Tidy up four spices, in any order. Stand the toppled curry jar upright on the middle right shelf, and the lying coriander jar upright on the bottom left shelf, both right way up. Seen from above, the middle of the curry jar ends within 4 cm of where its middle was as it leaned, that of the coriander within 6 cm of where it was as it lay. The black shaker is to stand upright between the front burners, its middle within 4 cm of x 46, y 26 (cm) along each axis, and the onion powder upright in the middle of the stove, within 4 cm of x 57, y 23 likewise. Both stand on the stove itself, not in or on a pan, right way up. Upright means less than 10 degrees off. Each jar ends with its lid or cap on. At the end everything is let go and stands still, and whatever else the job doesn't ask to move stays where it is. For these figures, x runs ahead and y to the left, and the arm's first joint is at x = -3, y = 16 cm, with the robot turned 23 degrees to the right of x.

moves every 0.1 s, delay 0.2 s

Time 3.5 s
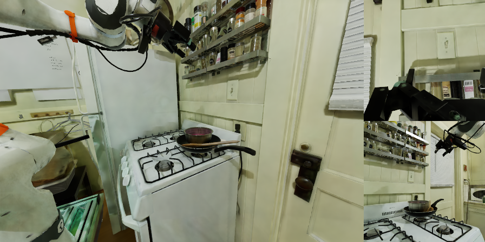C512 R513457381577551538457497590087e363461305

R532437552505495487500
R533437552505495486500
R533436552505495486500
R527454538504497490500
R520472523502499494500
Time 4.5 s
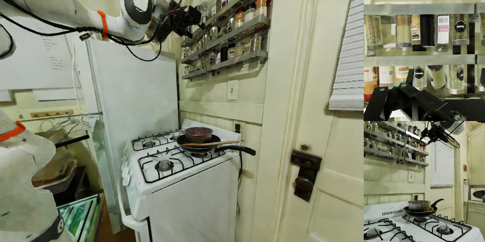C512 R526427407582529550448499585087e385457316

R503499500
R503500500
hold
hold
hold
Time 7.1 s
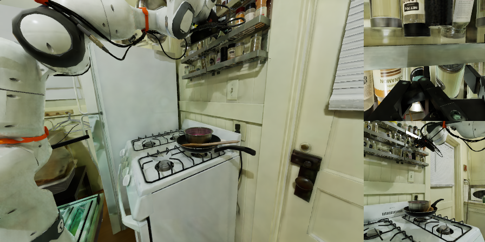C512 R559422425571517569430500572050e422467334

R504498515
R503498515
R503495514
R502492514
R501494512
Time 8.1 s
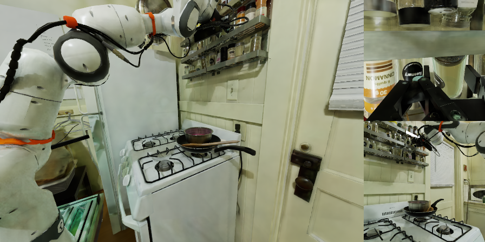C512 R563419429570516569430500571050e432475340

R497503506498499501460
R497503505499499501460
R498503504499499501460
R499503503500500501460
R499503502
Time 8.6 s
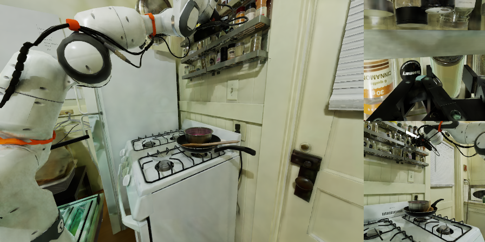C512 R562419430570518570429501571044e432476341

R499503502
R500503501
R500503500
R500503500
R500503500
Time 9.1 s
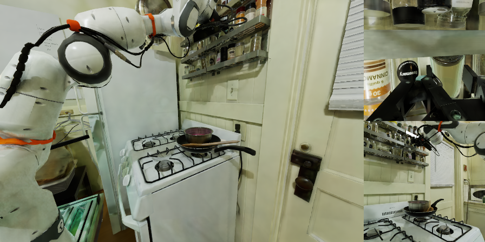C512 R562419431569518570429500571044e432476341

R500503500
R500503500
R500503500
R500503500
R500503500
R500503500
R501501500502504497490
R502499500505508495490
R502498499508512491490
R502497496511514488490
R500497493513514484490
R498496489514513482490
R497496487514510480490
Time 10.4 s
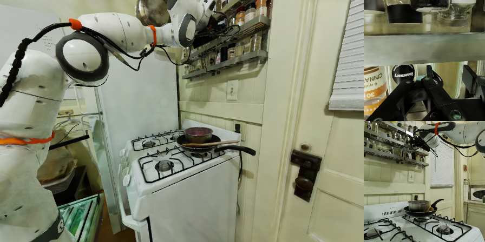C512 R563419433578505563437500578043e429475343

R495496486514508480490
R496496487513505481490
R496496488511503483490
R499496488508501487490
R501499488507501491490
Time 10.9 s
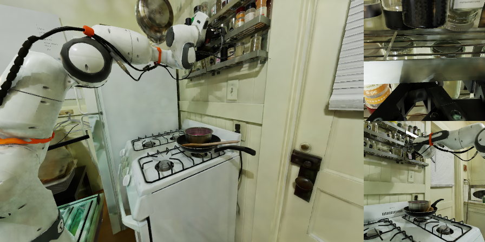C512 R562419433581475553446501584043e428476346

R503500489505501495490
R504501490503501497490
R505501491
R506501491
R506501491502501500514
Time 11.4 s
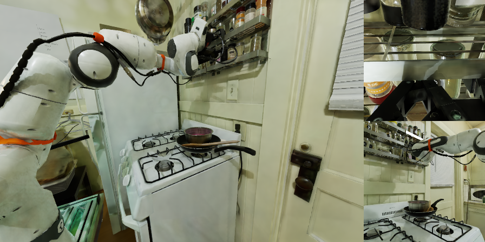C512 R560418432578464551446502584043e432478345

R506501491502501500506
R506501491502501500506
R506501492
R504501495
R503502497
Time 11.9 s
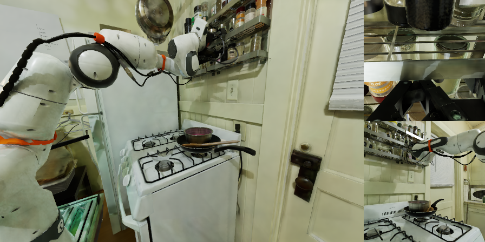C512 R561418431578463550446501584048e432478345

R503502498
R503502498
R503502498
R503502498
R495502493496499507500
R487502488492498513500
R479503483488497519500
R471503479485497523500
R463503475484496524500
R459503472485495524500
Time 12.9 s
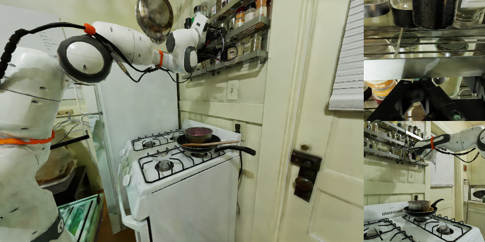C512 R560419429580474553445501584049e428473341

R459511471486496523500
R462518471485497523500
R470528474486500521500
R477530476488503518500
R483527478490505515500
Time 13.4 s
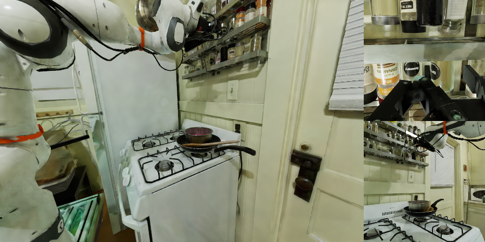C512 R551424423581508559441501581049e413462330

R487522481493505512500
R489515484494504509500
R489508486496504507500
R489503487496503505500
R489500488497503504500
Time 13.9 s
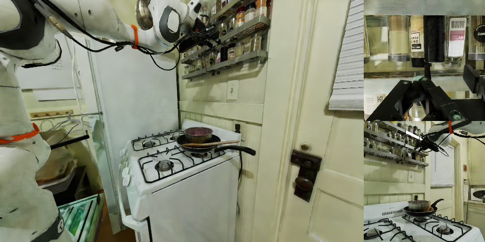C512 R549436418580528552445500584049e407460326

R489498488497502504500
R489497488497502504500
R489496489498502504500
R490494490498502503500
R490491491
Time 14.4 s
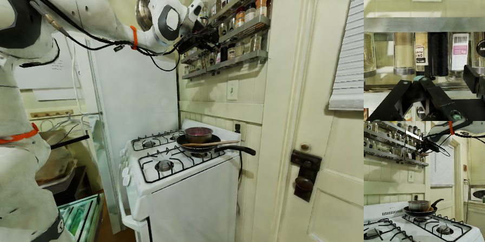C512 R549441416580535549448500585049e406460325

R490489492
R490487492
R490487493
R490487493
R491488494
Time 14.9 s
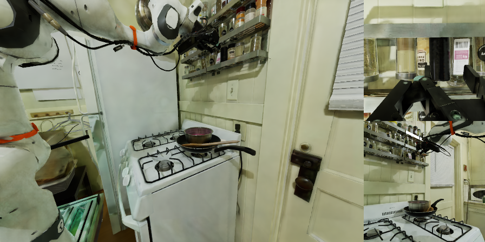C512 R548443416580538547449500586049e405459325

R494492496
R497496499
hold
R501503503
R501503504
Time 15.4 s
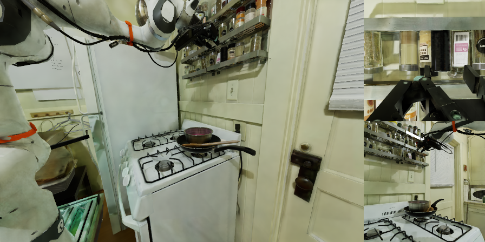C512 R546439413580538547450500586049e403459323

R501501503
R501499503
R502498502
R502498501
R502498501
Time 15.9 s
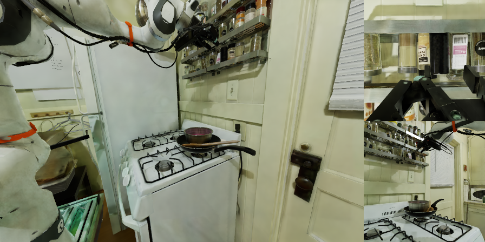C512 R546440414580538547449500586049e403459323

R502498501
R502498501
R502498501
R502498501
R502498502
R502498502
R502498502
R502498501
R501499501
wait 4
R511504507
R521509513
R531513519
R538515523
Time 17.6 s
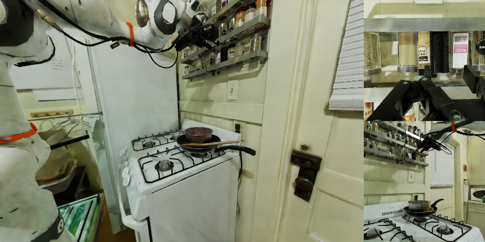C512 R547440414580538547449500586049e405459324

R534511521
R529507517
R523503513
R519501511
R512499507
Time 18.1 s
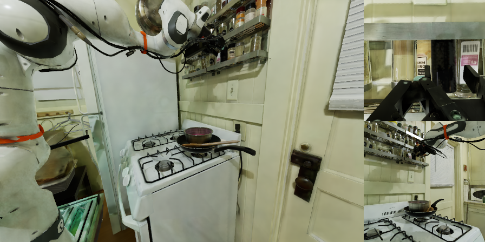C512 R558446421580538547449500586049e415463330

R507499504
R504498501
R501498499
R501499498500500500460
R500500498500500500460
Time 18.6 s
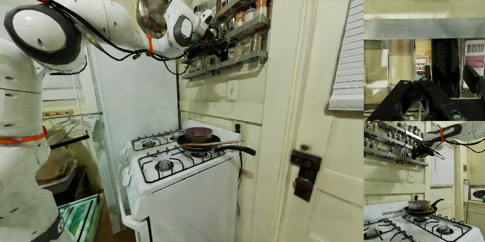C512 R561446424580537547449500586049e419466333

R500500498499500500460
R500501498499500500461
R500501498499500500461
R500501498499500500461
hold
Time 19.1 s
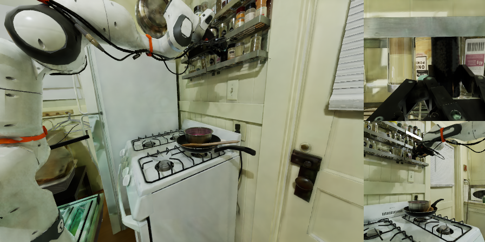C512 R561446424580537547449500586039e419466333

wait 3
R497504497
R494508495
R491512494
R488516492
R485516490
R482517488
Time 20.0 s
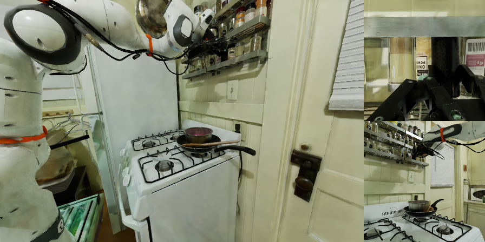C512 R561446423580536547449501586039e419466333

R480517487
R479518486
R480518487499500503490
R480518487499500504490
R480517488499500504490
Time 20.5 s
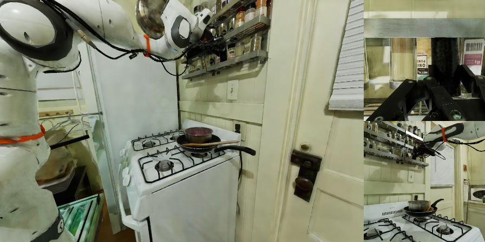C512 R559446422581534548449501586039e416464331

R481517489499500504490
R481515489499500504490
R481513489499500503490
R481512489499500503490
R483511490499500503490
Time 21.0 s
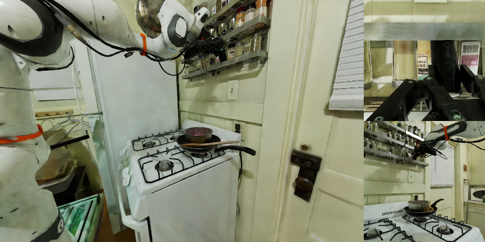C512 R556446420581535548449501586039e413462329

R485510492
R487510493
R489509494
R489509494
R489509494
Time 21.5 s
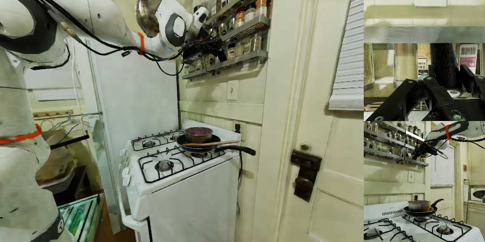C512 R554447419580536548449501586039e410461328

R490509495
R492509496
R495507498
R498506500
R501504501
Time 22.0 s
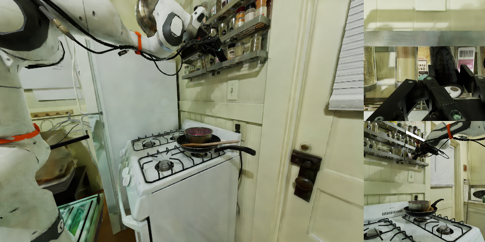C512 R552448417580537547449501586039e408460326

R503503503
R503501503
R503500503
R499492501
R495484498
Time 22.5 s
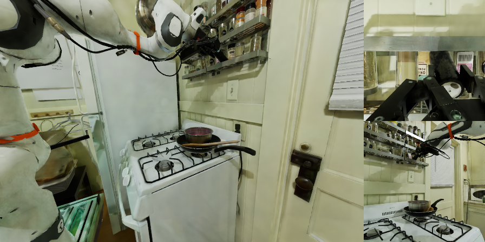C512 R551449416580538547449501586039e406460325

R483480491
R471475483
R456486481500500502490
R444500481498499505490
R438524487495499508490
R436540493494498510490
R437549497493498511490
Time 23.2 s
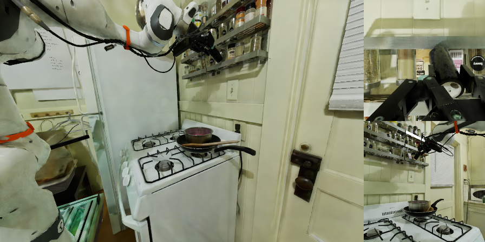C512 R540448413578542547448501586039e398458321

R439553498492498511490
R441552498492498510490
R442549498492498510490
R442547499492499510490
R443546500492499510490
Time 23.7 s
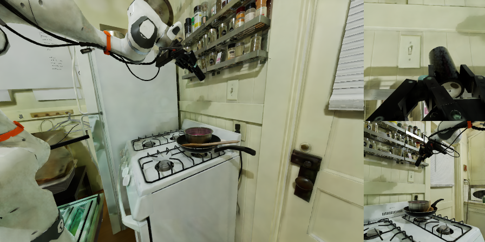C512 R518470414568559544445501584039e384457314

R444544501493498509490
R445544501493498509490
R446543501493498509490
R446543503493498510490
R445542504494498510490
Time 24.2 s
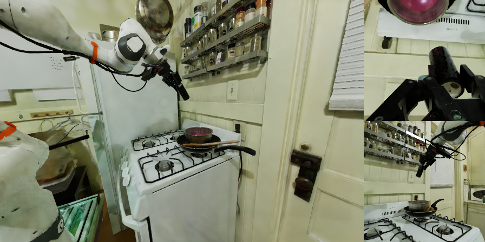C512 R496494415555575536443502582039e375458309

R445541506495498511490
R445541508495498511490
R446541508495498511490
R446540510495498511490
R447540510495498511490
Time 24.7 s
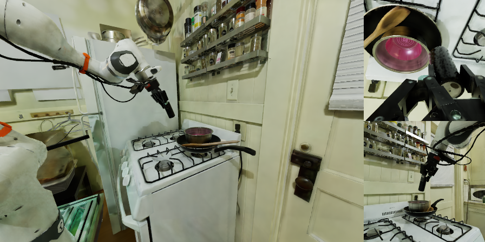C512 R475518415542587527441504580039e370459307

R450540511496498511490
R453540512497498510490
R461541513498498509490
R467543515499498508490
R481543516501499505490
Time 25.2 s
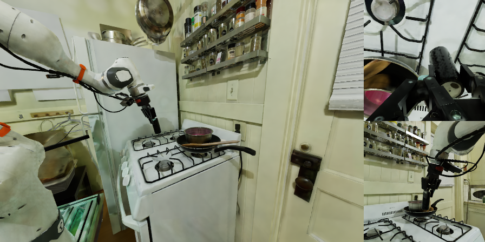C512 R456540415527595517438503579039e370459307

R492544519503499502490
R499537520505499500490
R503530521505499500490
R505512521505500499490
R507498521505500498490
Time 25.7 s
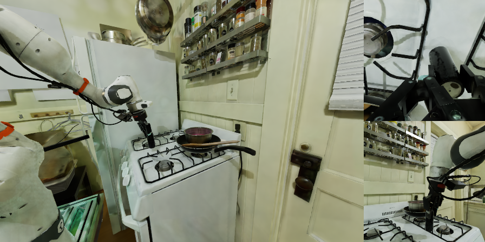C512 R447561414521597513437503578039e373458310

R508489521505500497490
R508485520505499497490
R508484520505499497490
R508484520505499497490
R507486517504499497490
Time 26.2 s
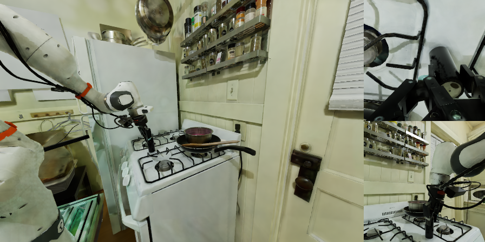C512 R447566414519597513438502578039e375457313

R505490513503499498490
R503495508
R501499504
R500502502
R499502501
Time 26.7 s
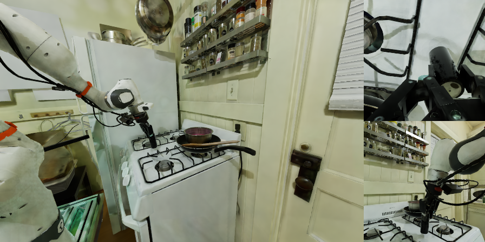C512 R449562418522596518437500578039e376457313

hold
hold
hold
hold
hold
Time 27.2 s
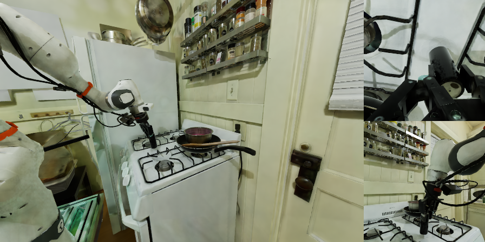C512 R449563419522596518437500578039e376457313

hold
hold
hold
R499502498496501505490
R498504497492501510490
R498507497492501510490
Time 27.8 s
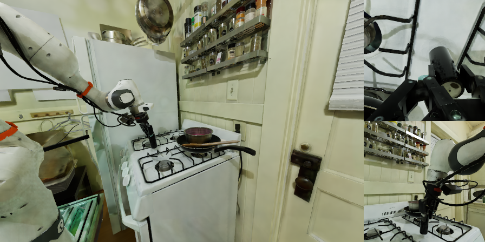C512 R449562419522596518437500578039e377457314

R498509501494500508490
R497509502497499506490
R496510501497499504490
R495510499498499503490
R496508499498499503490
